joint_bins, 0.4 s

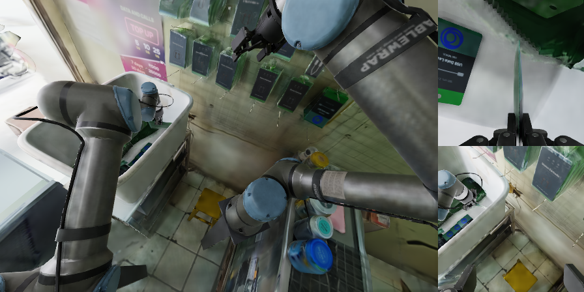R joints -72 -54 -110 -79 84 15, 370 -353 435, 48 3 -88, 2 -100 -2, 88. L joints -109 -159 -63 -39 86 273, 737 -103 -181, 15 -10 -98, 92 -36 18, 9. Camera -59 -40 663, 49 -36 -80, -37 -91 19

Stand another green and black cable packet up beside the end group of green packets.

128 128 128 128 128 128 255 130 138 118 125 130 108 0
